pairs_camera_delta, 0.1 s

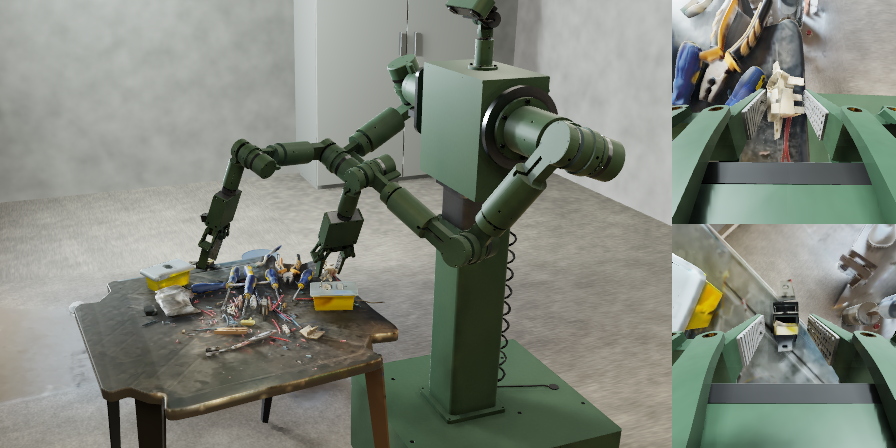R -353 98 2168, -32 84 43, 32 -33 89, 54. L -20 121 2084, -19 66 73, 93 -12 35, 46. Camera 860, 0 -94 -34

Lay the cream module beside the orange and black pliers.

R: position x=-1 y=+2 z=+1 rotation rx=+0.0 ry=+0.1 rz=+0.0 grip=+2 | L: position x=+1 y=+2 z=+1 rotation rx=+0.1 ry=+0.0 rz=-0.1 grip=-6
